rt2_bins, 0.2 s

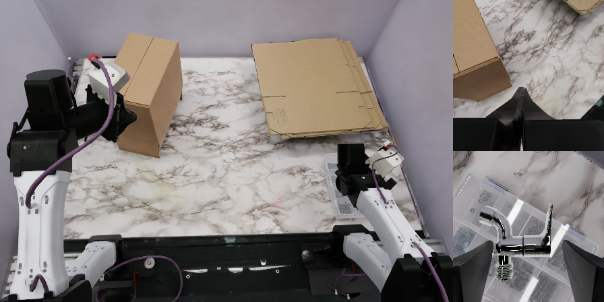R 186 -402 73, 39 -70 -60, -86 -52 5, 84. L 245 218 346, 68 -60 -42, -66 -75 0, 0. Camera -193 53 933, 50 -6 -86, -5 -100 4

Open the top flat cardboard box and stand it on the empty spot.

0 127 128 148 129 128 129 12 128 128 128 128 128 128 255
